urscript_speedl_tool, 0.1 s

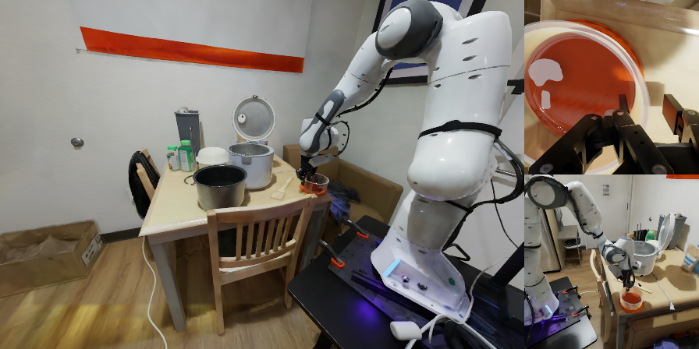R 263 419 835, 9 99 6, -86 10 -50, 38. Camera 481, 2 42 91, 100 -5 0

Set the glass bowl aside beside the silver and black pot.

speedl(in_tool([0.000, 0.000, 0.000, 0.00, 0.00, 0.00]), a=5)
rq_move(155)
